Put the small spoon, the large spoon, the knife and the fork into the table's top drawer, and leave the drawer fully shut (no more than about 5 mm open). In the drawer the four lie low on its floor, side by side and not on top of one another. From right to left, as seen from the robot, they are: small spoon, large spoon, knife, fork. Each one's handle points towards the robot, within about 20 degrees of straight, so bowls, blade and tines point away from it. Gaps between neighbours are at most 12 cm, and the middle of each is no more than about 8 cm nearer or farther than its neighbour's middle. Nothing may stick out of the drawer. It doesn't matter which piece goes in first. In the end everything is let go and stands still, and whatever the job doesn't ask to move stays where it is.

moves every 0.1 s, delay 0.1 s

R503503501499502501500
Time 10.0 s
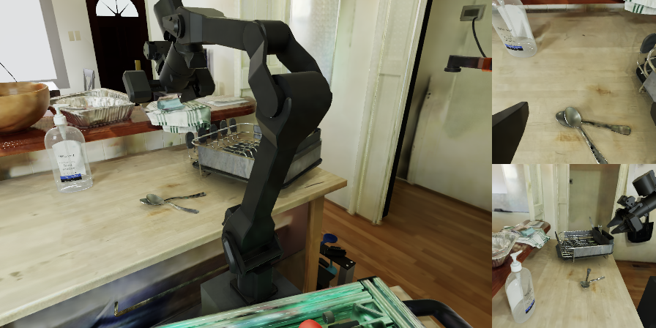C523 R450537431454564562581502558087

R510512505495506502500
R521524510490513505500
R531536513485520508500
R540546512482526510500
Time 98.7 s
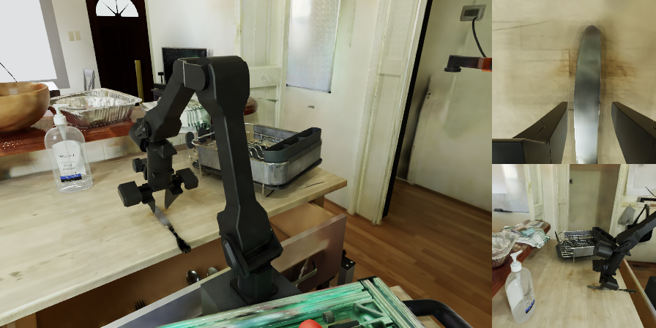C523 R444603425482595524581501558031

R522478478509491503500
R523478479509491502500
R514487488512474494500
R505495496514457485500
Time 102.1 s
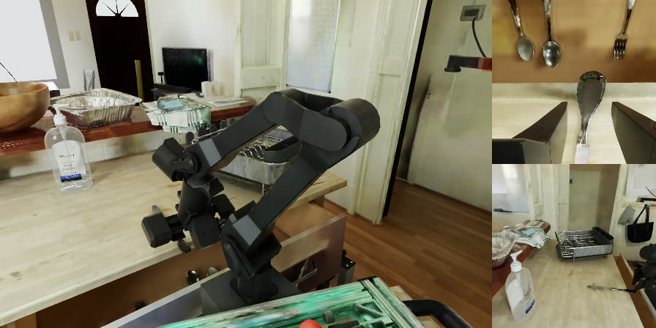C523 R465606393476591533418499442031

R497515501500502500500
R497515501
R498513500500502500500
R499509500
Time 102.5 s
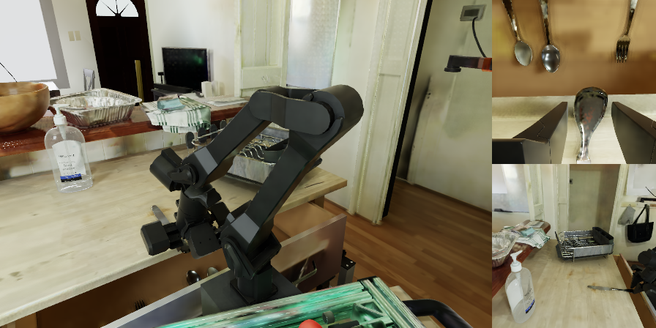C523 R464612394477591534417499444031

R500506500
R500504500500500500469
R500501500500500500469
R500500500500500500481
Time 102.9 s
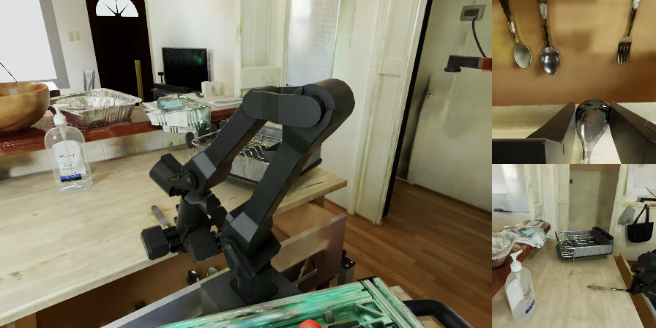C523 R464613394477591534417499445019

R500500500500500500483
R500500500500500500482
R501501500500500499482
R500483496498505498490
R501466491495510496490
R501462488494514495490
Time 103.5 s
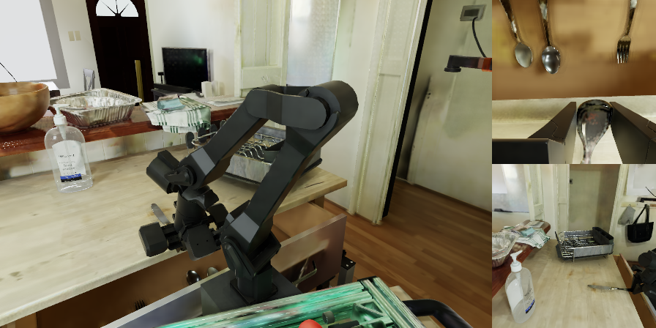C523 R465606391484594531412501452019

R500468488494515495490
R500472488494515496490
R500474487494515495490
R500475487494515495490
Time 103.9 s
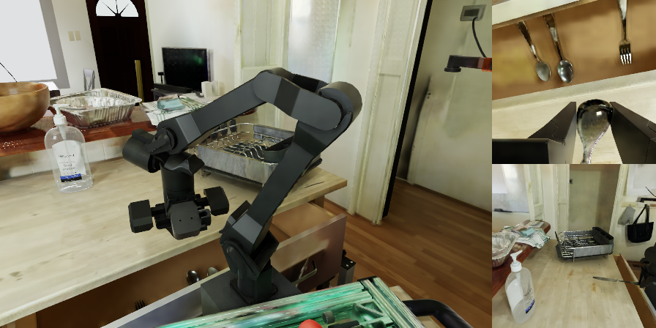C523 R465594386497597526404504471019

R500476487493516495490
R500477488493516495490
R500478487494515495490
R501478487494515494490
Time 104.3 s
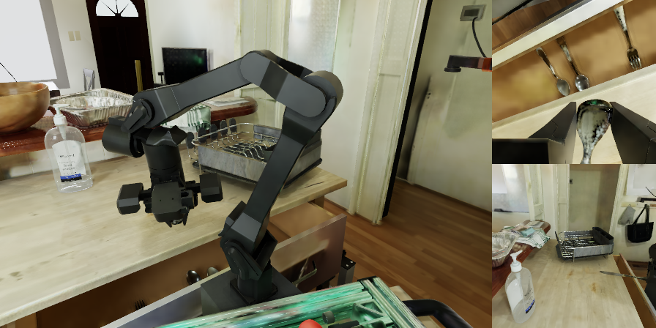C523 R465585381509598516401511492019

R500478488494515495490
R499479488493515495490
R500480487493515495490
R500487492496509497490
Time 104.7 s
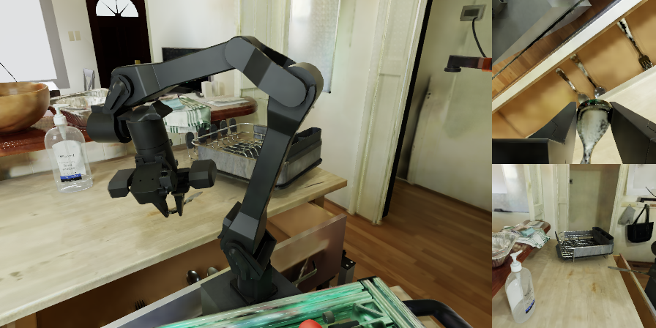C523 R466577376518598505402518511019

R500495497499503499490
hold
hold
hold
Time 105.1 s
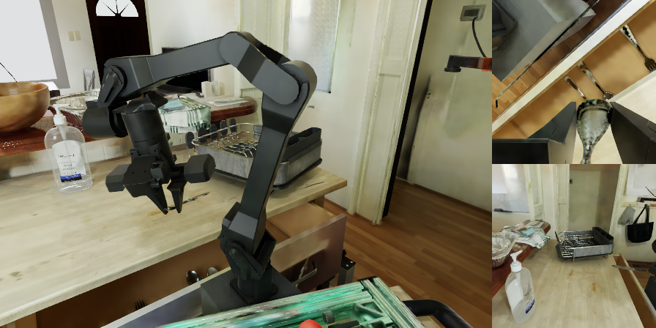C523 R466577376520598503403519513019

R507510500496506494490
R525531497486520483490
R541543489478532474490
R536533485479528478490
R517514491490514490490
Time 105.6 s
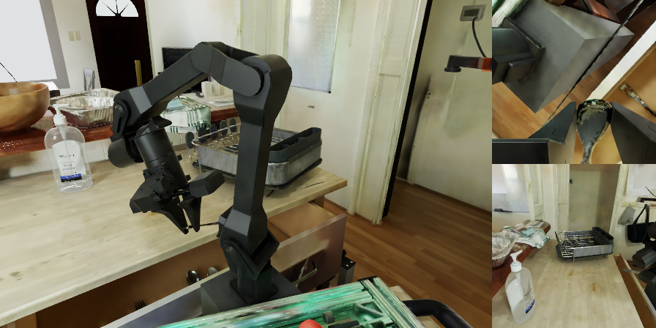C523 R478590372540587472420548535019

R504503497498503498490
hold
hold
hold
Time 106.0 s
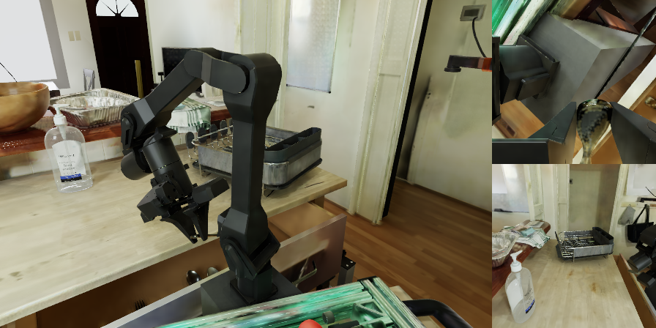C523 R479590372541586470421550535019

hold
R499501500499499500490
R498505502498497502490
R496510504497494505490
R495515505497491508490
R493518507496488510490
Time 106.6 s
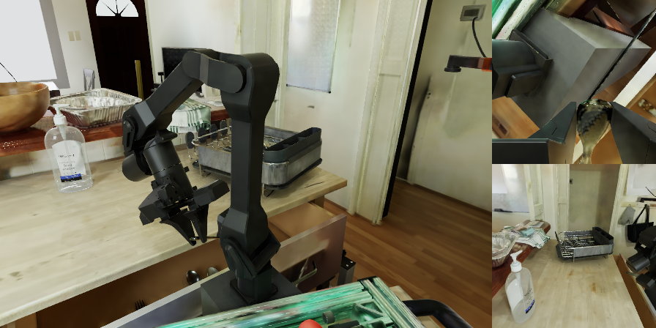C523 R477595373537588471414545526019

R492522508495485511490
R491524509495483512490
R491525509495482513490
R492525509496481513490
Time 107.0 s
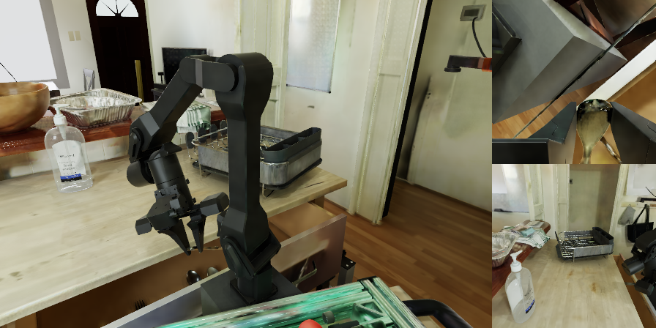C523 R473604377529592472405530502019

R492525510497480513490
R493525509497480513490
R494524509498480513490
R495521509499481512490
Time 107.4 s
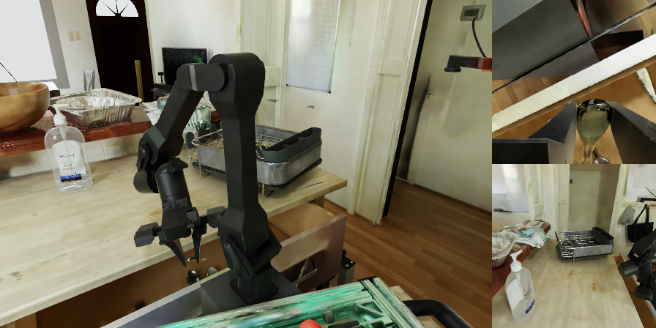C523 R471614381519595476404513475019

R495518508499482510490
R496516507500485509490
R497513505500488507490
R498509503500490505490
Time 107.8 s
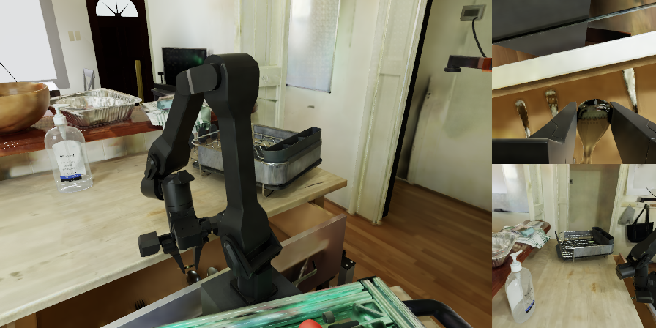C523 R469620383513597478410503457019

R498505503500494504490
R500502501
hold
hold
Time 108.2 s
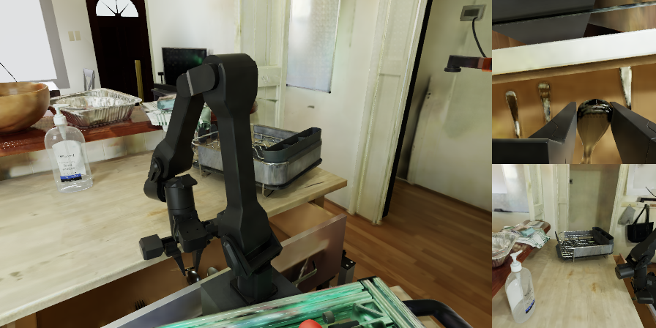C523 R469621384511597479412500453019

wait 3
R500506499502499500490
R500512499503497501490
R501515500504496502490
R500515501504497502490
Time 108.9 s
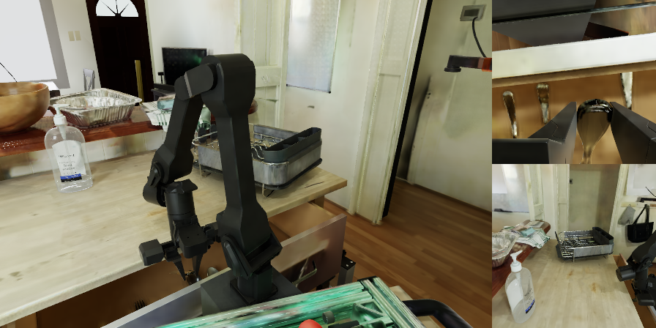C523 R469625383510598482413500450019

R501515499503497502490
R500515500503496502490
R500511500503497501490
R500511500502498501490
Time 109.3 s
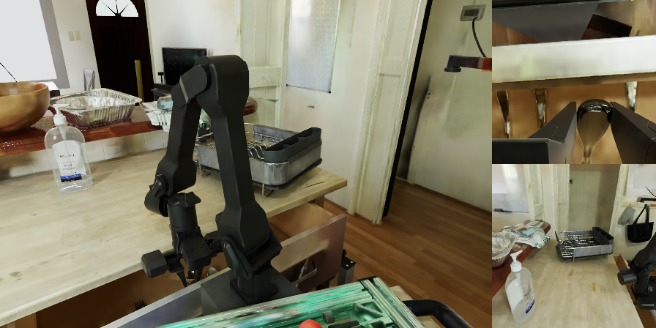C523 R469630383508599487416500446019

R499513501502498502490
R500515501502498501490
R500515501503498501490
R499515501503498502490
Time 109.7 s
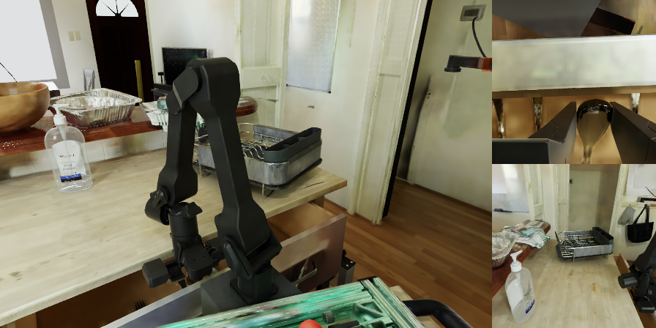C523 R469636383507599489417500445019

R500515500503497502490
R500512500
R500508501
R499506501
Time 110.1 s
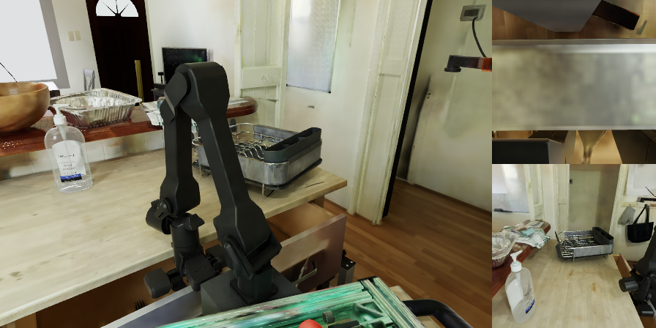C523 R469640383506600492418500443019

R499504501500500500519
R499501501501500500519
R499500501500500500517
hold
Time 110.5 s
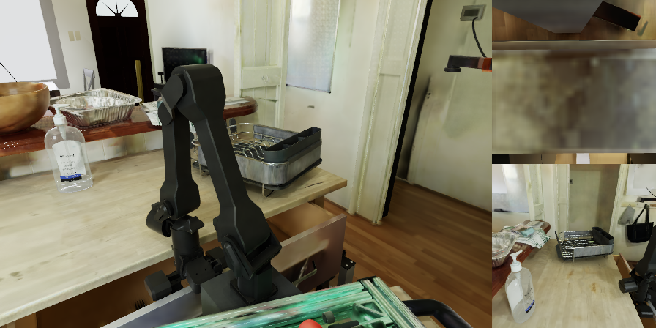C523 R469641383506599492418500442037

hold
hold
hold
hold
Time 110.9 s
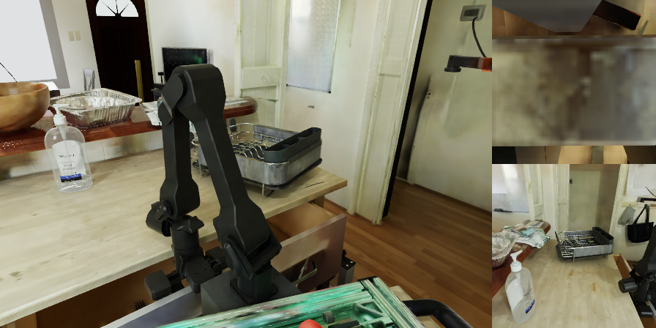C523 R469641383506600492418500443035

R500478500
R500456500
R499446502
R498446504
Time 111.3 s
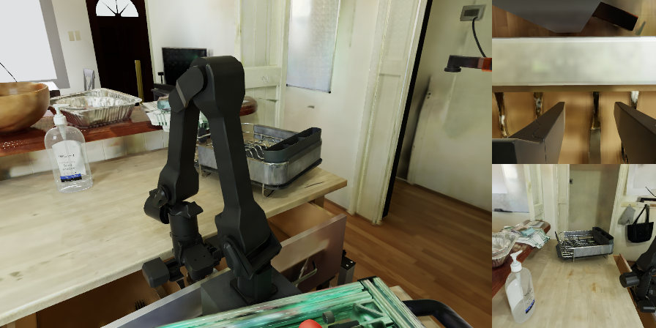C523 R469628383507599492418501443035

R497445506503500502465
R499444506506500504465
R500444505506500504480
R500444505506500504500
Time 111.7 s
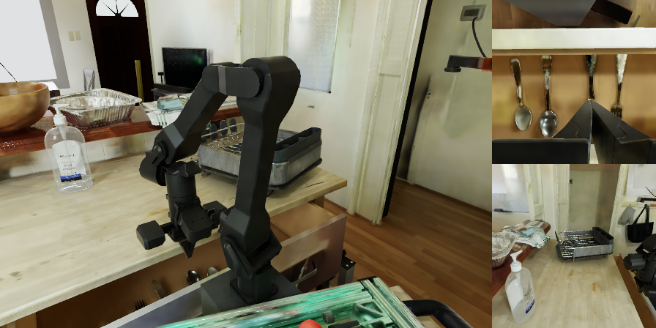C523 R468605386502600497418500443000

R500466503504500503500
R500489502
hold
hold
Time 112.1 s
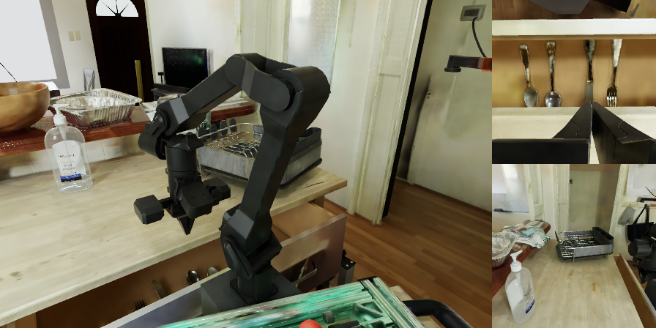C523 R468597387499600501418500443000

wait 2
R508491507503504498500
R516482515507509497500
R520477520509512496500
R520477520509512496500
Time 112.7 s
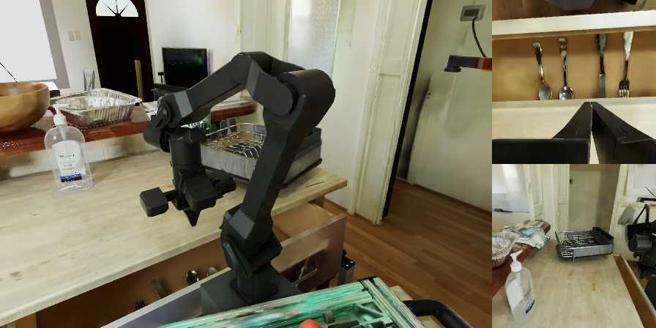C523 R474590393504599509412508453000

R512486512506529500500
R504495504504545505500
R499500500503553508500
R500500500503553507500
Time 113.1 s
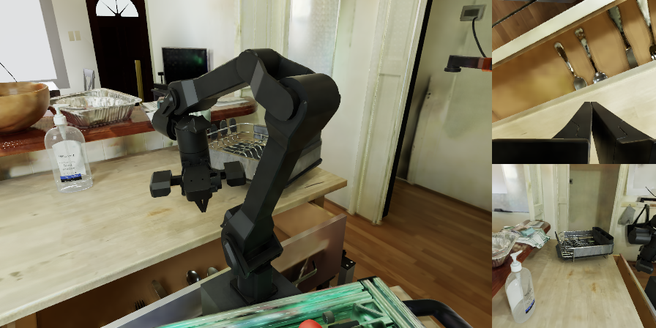C523 R476588395506599512401505511000

R500500500503553507500
R500499500503554507500
R500500500502554507500
R500500500502553507500
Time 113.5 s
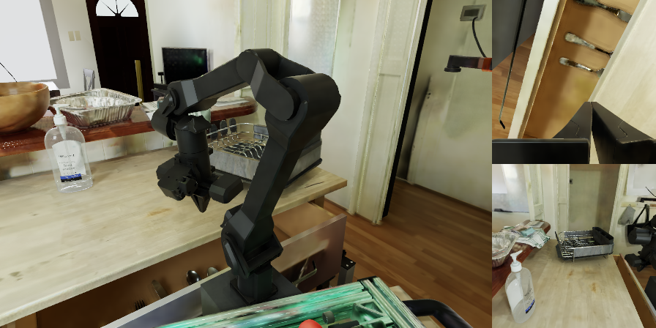C523 R476588395506599511435495576000

R499500500503553508500
R499500500503553507500
R500500500503553507500
R500499500503553507500
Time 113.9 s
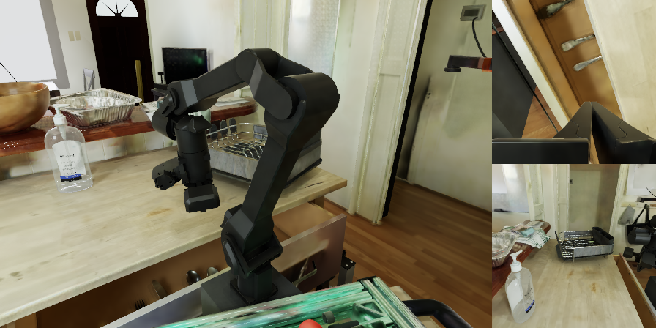C523 R476588395506599512495489599000

R500500500503553507500
R499500500503554507500
R500500500503553507500
R500499500503553507500
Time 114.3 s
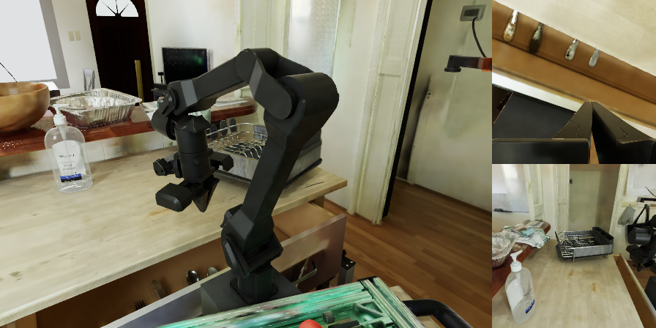C523 R476588395505599512565488575000

R500499500502532505500
R500500500501510502500
hold
hold
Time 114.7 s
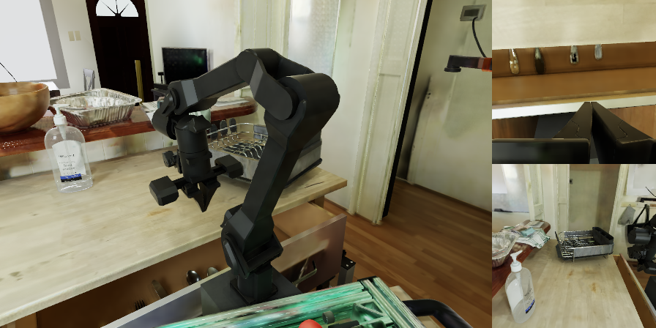C523 R476588395505599512583489555000

hold
R501500501500502500500
R504503505500507500500
R509507510500514501500
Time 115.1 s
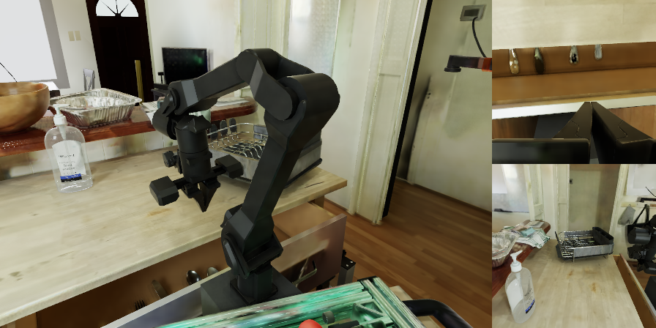C523 R478589396505599512587489549000

R515512513500520501500
R521514516501526501500
R527517517501532501500
R532519517502537501500
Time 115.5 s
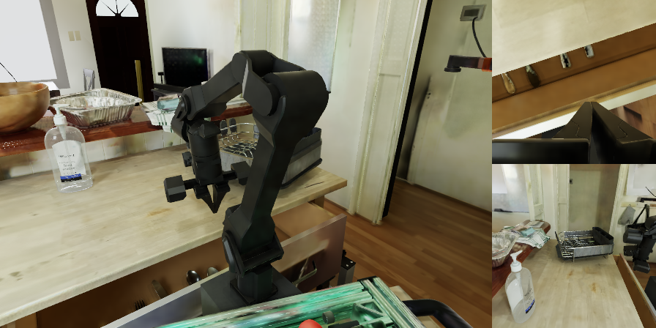C523 R485594402508599511598490519000

R538522515502540501500
R543523512502543501500
R547524508502545501500
R549524502503546501500
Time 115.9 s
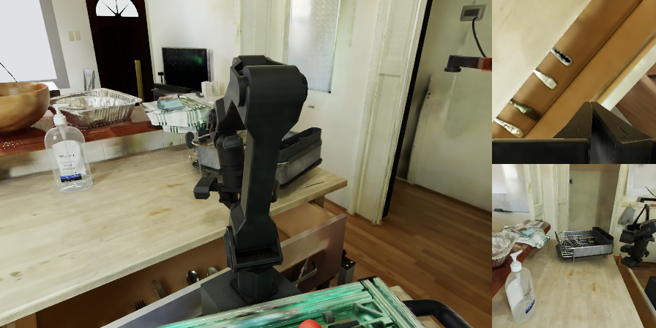C523 R504604407513599507588492453000

R550524496503547501500
R548523490503547501500
R546523484503546500500
R542521480503544500500
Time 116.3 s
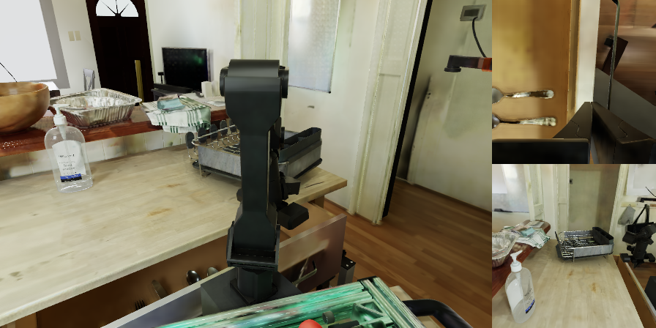C523 R521612403515599503548495412000

R537520476502542500500
R532517475502538500500
R526516475502534500500
R521513477502529499500
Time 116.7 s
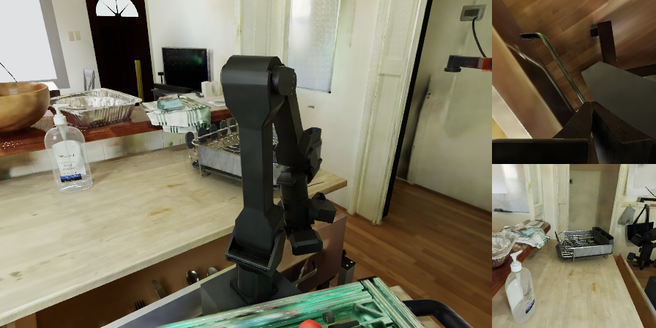C523 R534619394516599498496498400000

R515511480502524499500
R510508485501518499500
R505505491500510500500
R502502496500503500500
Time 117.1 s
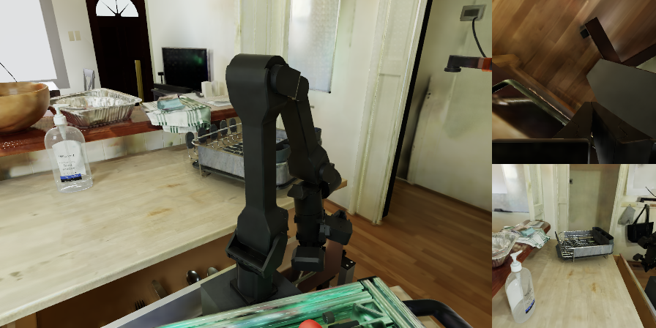C523 R538622388516599495470500405000

hold
hold
hold
hold
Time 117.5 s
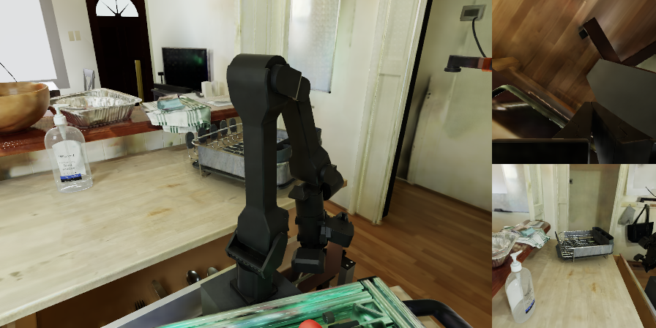C523 R538623387516599495470500405000

hold
R500503502501503501500
R501510507503509503500
R501521512506518505500
R500530515508525507500
R499535516508529509500
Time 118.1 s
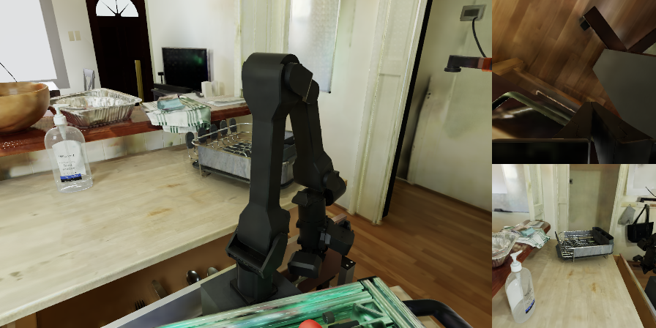C523 R538632392507600500445504416000

R497537515507529510500
R496535512507527509500
R496528508505522508500
R497518504503514505500
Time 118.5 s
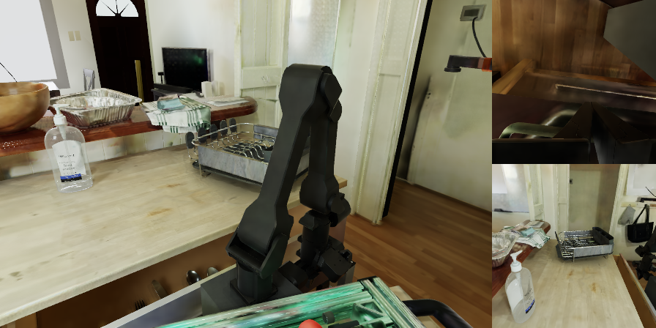C523 R537644396498600507421503438000

R499507502501506502500
hold
hold
hold
